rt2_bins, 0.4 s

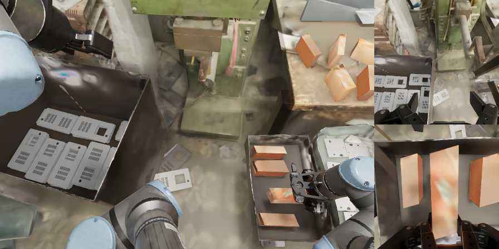R 250 -256 -38, 1 5 -100, 99 16 1, 39. L 376 351 427, 48 -1 -87, -3 -100 0, 88. Camera 60 57 762, 45 14 -88, 18 -98 -7

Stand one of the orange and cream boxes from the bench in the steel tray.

0 126 137 84 128 128 126 255 128 128 128 128 128 128 0
